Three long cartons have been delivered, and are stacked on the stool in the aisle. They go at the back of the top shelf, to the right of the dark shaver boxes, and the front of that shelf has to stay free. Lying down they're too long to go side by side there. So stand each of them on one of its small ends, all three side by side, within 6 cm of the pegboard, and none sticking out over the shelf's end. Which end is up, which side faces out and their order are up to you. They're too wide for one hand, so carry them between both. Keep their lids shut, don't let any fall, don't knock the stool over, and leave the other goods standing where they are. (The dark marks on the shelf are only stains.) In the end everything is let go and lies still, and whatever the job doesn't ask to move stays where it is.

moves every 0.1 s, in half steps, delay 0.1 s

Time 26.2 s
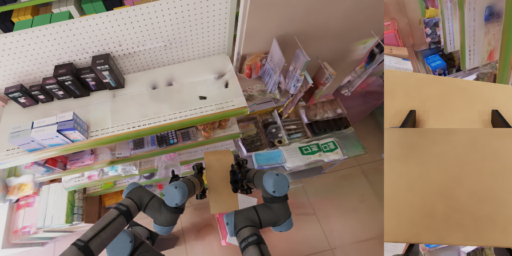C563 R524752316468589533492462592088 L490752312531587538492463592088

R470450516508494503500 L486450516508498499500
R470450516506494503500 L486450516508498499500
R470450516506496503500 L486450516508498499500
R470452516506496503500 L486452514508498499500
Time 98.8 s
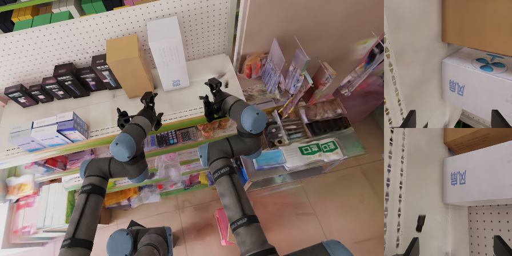C563 R496690387455552573489416553088 L446689377519550584489416553088

R521520459490500497500 L515524458490500499500
R519518459490500497500 L515524458490500499500
R519520459490500497500 L515524460490500499500
R519522459490500499500 L515526460490500497500
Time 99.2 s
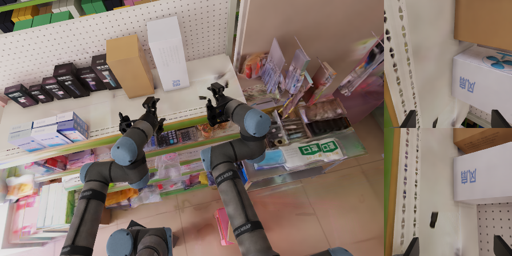C563 R498693383456555570488418557088 L448692372520554582488418557088

R521522461490500499500 L515528462490500497500
R521524461490500499500 L517528462490500497500
R521524461490500499500 L517528462490500497500
R521524461490500499500 L517528462490500499500
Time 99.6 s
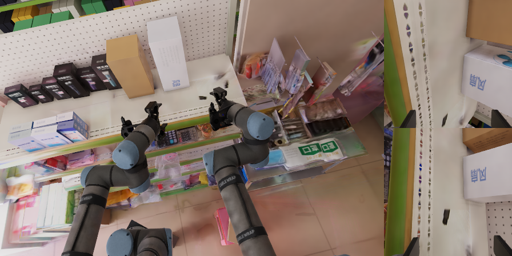C563 R501696378456559568487421560088 L449695367521557579488421560088

R521524461492500497500 L517528462490500499500
R520524463492500497500 L515528462490500499500
R520526463492500497500 L516530464492500499500
R520526465492500499500 L518532465492500499500
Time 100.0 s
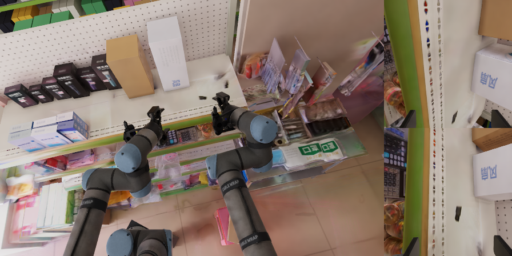C563 R503700374457562565487424563088 L452699363521560577487424563088

R520528465492500499500 L518532465492500499500
R520528465492500499500 L518534465492500497500
R520530465492500499500 L518534465492500497500
R520530465492500499500 L518534467492500497500
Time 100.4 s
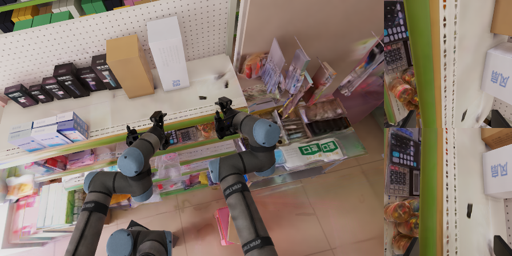C563 R506703370457565563486426566088 L454703359521563575487426566088

R520530465492500499500 L518534467492500499500
R520528465492500499500 L518532467492500499500
R520530467492502499500 L518534467492500499500
R520530467494502499500 L518534469492500499500
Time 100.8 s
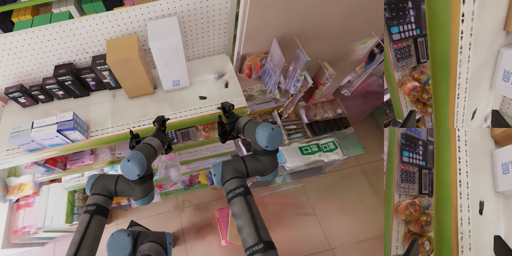C563 R508707366458567561486429569088 L456707355522565572486429569088

R518532469494502499500 L518536469492502499500
R518532469494502499500 L519536471492502499500
R518532469494500499500 L519536471494502499500
R518532469494500499500 L519536471494500499500
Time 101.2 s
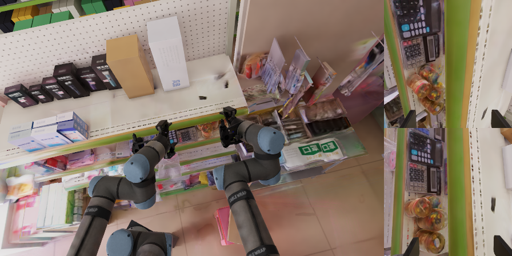C563 R511712362458569559486431571088 L458711352523568570486431571088

R518532469494500499500 L519536471494500499500
R518532469494500499500 L517536472494500499500
R518532469494502499500 L517536474494500499500
R519534471494502499500 L517536474494502499500
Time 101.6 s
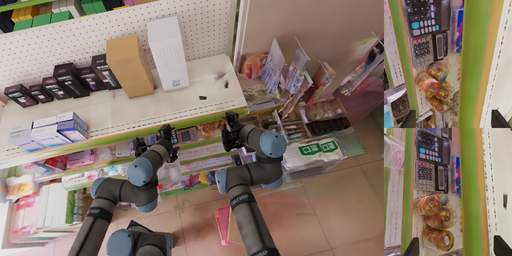C563 R513716359459571557486433573088 L460715348523570568486433573088

R519534471494502499500 L517538476494502499500
R519534473494502499500 L517538476494502499500
R519534473494502499500 L517538476494502499500
R519536473494502499500 L517540476492502499500
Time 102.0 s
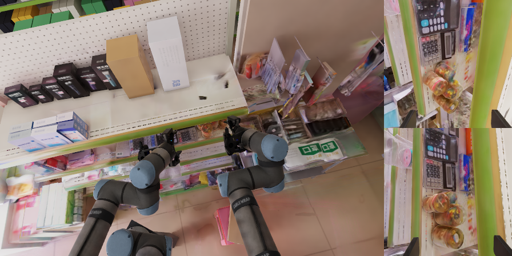C563 R515720355460573555486435575088 L462719345524571566486435575088

R519536473494502499500 L517540476492500499500
R517534474494500499500 L517540476494500499500
R517534474494500499500 L517540478494500499500
R517534474494500499500 L517540478494502499500
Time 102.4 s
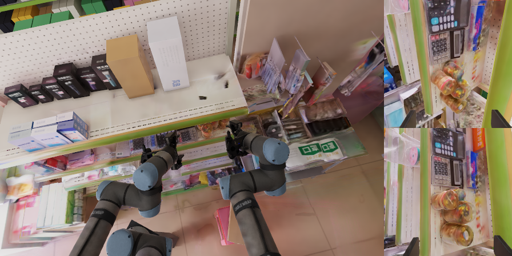C563 R517725352461575553486438577088 L465724343525573564486438577088

R517536474494502499500 L516540480494502499500
R517538474494502499500 L516542480494502499500
R517538476494502499500 L516542480494502499500
R517538476 L517542478494502499500
